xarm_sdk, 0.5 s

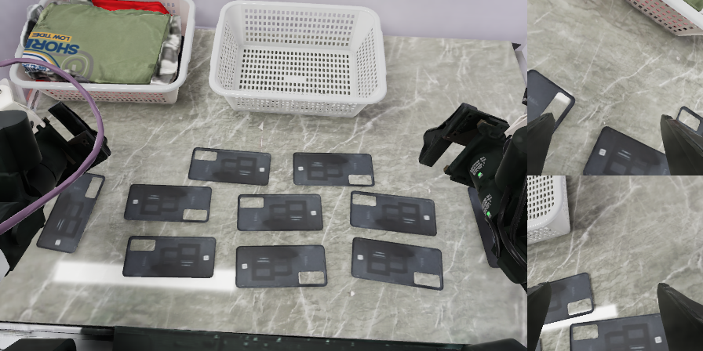R 326 -286 198, 93 -12 -36, -22 -95 -24, 86. L 337 318 151, 84 17 -52, 38 -86 34, 85. Camera 9 12 702, 46 0 -89, 1 -100 0
right.set_servo_cartesian([325.9, -286.4, 197.9, -146.5, -64.8, -43.9])
right.set_gripper_position(848)
left.set_servo_cartesian([337.1, 317.6, 150.8, 147.0, -51.8, 51.0])
left.set_gripper_position(840)

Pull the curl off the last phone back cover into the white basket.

right.set_servo_cartesian([324.4, -295.2, 183.2, -148.1, -64.0, -45.5])
left.set_servo_cartesian([337.1, 317.6, 151.0, 147.1, -51.8, 51.0])
left.set_gripper_position(850)
